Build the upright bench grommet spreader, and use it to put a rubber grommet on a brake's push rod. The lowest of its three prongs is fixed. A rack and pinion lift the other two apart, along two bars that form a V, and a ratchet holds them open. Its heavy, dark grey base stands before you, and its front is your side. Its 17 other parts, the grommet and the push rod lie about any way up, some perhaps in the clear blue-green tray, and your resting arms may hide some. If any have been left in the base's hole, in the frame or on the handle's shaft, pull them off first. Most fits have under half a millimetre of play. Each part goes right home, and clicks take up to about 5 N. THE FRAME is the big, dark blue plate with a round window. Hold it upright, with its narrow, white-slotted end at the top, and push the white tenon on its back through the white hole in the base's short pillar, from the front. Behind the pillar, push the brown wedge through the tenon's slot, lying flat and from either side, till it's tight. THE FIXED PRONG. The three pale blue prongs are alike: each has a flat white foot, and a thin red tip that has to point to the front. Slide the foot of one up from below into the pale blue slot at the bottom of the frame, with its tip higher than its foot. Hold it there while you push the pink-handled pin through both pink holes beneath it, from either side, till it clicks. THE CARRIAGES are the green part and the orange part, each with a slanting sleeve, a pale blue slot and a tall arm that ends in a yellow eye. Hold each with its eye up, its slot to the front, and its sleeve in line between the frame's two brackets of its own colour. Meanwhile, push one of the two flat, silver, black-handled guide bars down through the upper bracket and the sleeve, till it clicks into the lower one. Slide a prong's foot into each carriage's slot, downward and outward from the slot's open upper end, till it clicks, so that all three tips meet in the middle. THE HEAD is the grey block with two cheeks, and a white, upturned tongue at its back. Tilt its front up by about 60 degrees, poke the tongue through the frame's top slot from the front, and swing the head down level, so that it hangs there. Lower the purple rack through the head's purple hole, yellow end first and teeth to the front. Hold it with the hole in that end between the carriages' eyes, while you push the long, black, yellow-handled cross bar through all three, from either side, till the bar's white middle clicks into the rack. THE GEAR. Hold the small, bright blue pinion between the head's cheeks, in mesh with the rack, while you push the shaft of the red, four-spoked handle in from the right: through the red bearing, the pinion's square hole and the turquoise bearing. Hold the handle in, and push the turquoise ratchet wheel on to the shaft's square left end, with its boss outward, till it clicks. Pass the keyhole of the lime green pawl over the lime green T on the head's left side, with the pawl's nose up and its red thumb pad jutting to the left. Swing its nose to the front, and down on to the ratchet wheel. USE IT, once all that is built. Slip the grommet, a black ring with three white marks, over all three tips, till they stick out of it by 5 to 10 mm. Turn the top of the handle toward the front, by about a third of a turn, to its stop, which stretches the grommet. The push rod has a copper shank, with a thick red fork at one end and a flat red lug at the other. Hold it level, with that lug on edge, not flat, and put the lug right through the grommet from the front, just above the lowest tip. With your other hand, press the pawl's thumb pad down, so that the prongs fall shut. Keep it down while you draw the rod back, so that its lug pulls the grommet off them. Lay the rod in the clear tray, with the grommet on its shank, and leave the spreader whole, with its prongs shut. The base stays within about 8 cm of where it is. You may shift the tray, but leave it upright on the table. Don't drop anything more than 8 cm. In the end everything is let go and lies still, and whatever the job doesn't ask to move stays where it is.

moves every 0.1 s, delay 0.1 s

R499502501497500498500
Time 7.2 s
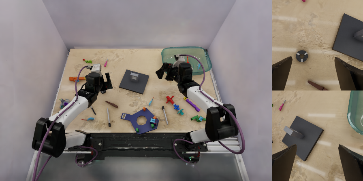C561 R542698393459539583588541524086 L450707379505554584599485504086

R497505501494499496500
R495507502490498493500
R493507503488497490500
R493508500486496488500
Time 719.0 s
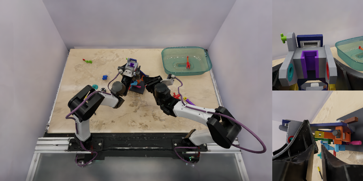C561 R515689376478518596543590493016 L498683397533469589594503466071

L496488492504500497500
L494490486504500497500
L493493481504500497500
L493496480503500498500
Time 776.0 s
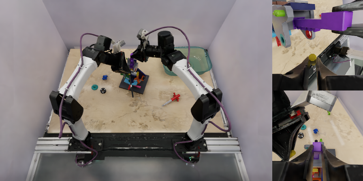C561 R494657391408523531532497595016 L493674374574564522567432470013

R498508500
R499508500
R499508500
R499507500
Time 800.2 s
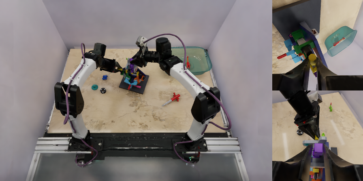C561 R493667391408524530530496595025 L476699397540583539527449582013

R507502500
R512501498
R517500497
R518500495
R520504496
R517511497497502498500
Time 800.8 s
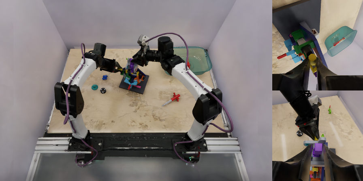C561 R495663390407522530530494595025 L476699397540583539527449582013

R515516497495501497500
R514518497495501497500
R515515497495501497500
R516514497495501497500
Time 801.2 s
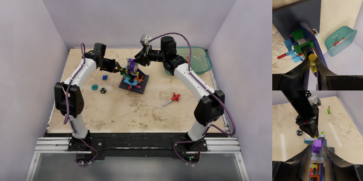C561 R498662389407521531530493595025 L476699397540583539527449582013

R514514497495501497500
R511515497496501498500
R509517498495501498500
R507517498495501497500
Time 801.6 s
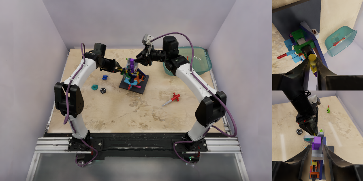C561 R500662389407522531530493595025 L476699397540583539527449582013

R507514500496501498500
R507514500496501498500
R506513500496501498500
R504510500497501498500
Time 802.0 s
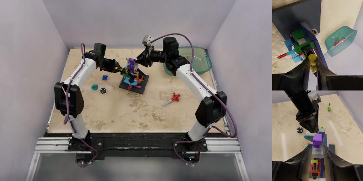C561 R501664389408523531530495595025 L476699397540583538527449582013

R502505499
R500503499
hold
hold
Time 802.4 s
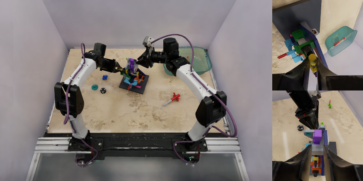C561 R502666388408525530531497595025 L476699397540583538527449582013

hold
hold
L501500500
L502500500
L502500500
L502500500
L502500500
L502500500
L502500500
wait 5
L503500499
L504500499
L503500499
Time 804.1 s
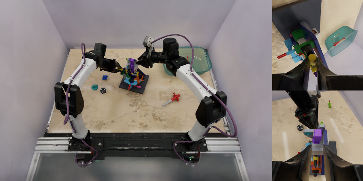C561 R502666389408525531531497595025 L477699397540583538527449582013

hold
hold
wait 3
L499500500500500499514
L499500500500500499510
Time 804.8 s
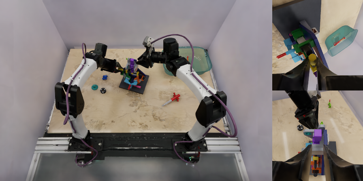C561 R502666389408525531531496595025 L477699397540583538527449582013

L499500500500500499509
L498505499
L498509498
L498510498
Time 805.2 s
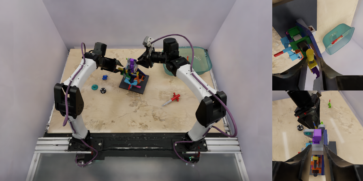C561 R502666389408525531531496595025 L478696397542581541526446580023

L495505496
L493499495
L490493494
L489489491
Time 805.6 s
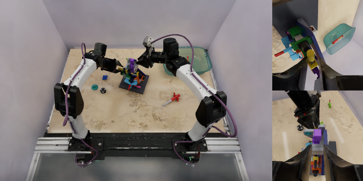C561 R502666389408525531531496595025 L478697397542582540526447581023

L484481488500501502500
L481473487502502502500
L480472487507507504500
L481474488511513506500
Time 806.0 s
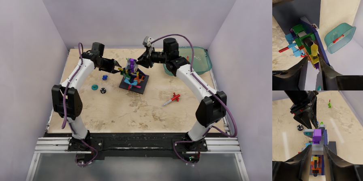C561 R502666389408525531531496595025 L475694394542582539526448581023

L483482490514517508500
L485489492516520509500
L486495493517521510500
L486500495517522510500
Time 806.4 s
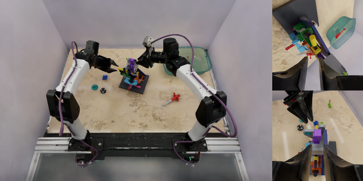C561 R502666389408525531531496595025 L471688392543579544539440570023

L486503498518522511500
L486504501520522511500
L486505502520522512508
L486505503521522512508
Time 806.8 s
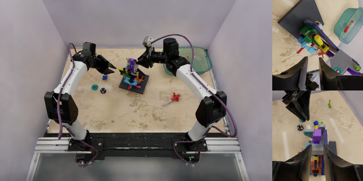C561 R502666389408525531531496595025 L467690390546576546556435552023

L486504505521522513512
L485506506521522513507
L485508507521522514511
L484509507521521514507
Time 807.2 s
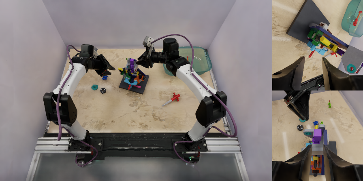C561 R502666389408525531531496595025 L464692390547573549571435529037

L484511508521521515510
L483510508521521515506
L483510510521521515510
L482511510521521515507
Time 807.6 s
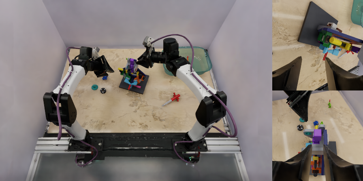C561 R502666389408525531531496595025 L461697391548571551581442505048

L482512511521521515510
L482513511521521516506
L482512512521521516500
L483513512520521516500
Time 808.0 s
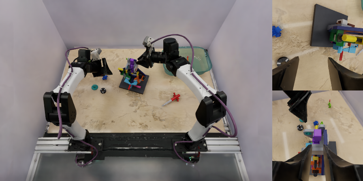C561 R502666389408525531531496595025 L456703392549570553587454482059

L482514513520521516500
L482516512519521517500
L482518512519521517500
L482520512518521517500
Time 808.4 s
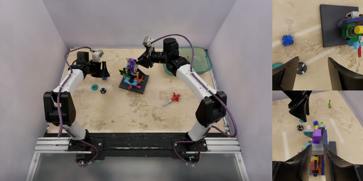C561 R502666389408525531531496595025 L452706394549567555587471459059

L483521513518520517500
L483522513517520517500
L483524513517520517500
L483525513516520517500
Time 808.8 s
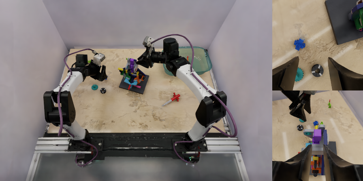C561 R502666389408525531531496595025 L447711396549566558581491441059

L484526513516520517500
L485525512515519516500
L489521510512515513500
L493519510509512510500
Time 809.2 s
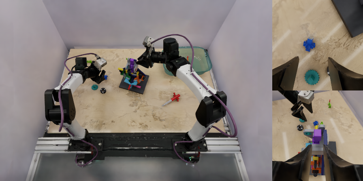C561 R502666389408525531531496595025 L443716398549565558569512429059

L495517509507509507500
L497517509505507505500
L497519506503506504500
L497519506502505504500
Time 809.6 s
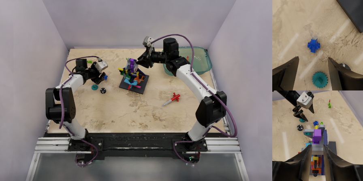C561 R502666389408525531531496595025 L442719400549564559562522425059

L498519506502505504500
L498518505502505503500
L498516503501504502500
L499513502
